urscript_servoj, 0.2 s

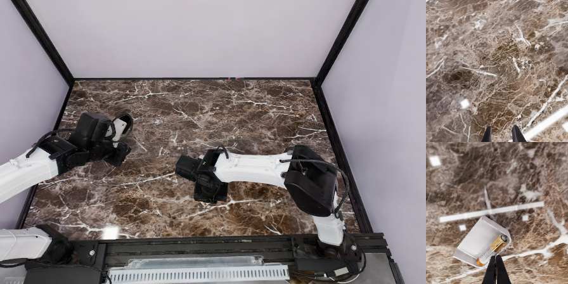R joints 69 120 86 -57 0 74, 160 -49 29, -1 -1 -100, -15 -99 1, 0. L joints -31 75 50 -29 -1 0, 294 226 136, 50 -29 -81, -50 -87 0, 21. Camera -114 -30 838, 52 -3 -85, -3 -100 2
servoj([1.2128, 2.1004, 1.5017, -0.9915, 0.0022, 1.2842]) # right
rq_move(255) # right
servoj([-0.5478, 1.3163, 0.8673, -0.4998, -0.0249, -0.0077]) # left
rq_move(199) # left

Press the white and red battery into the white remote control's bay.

servoj([1.2128, 2.1004, 1.5027, -0.9915, 0.0010, 1.2822]) # right
rq_move(201) # left
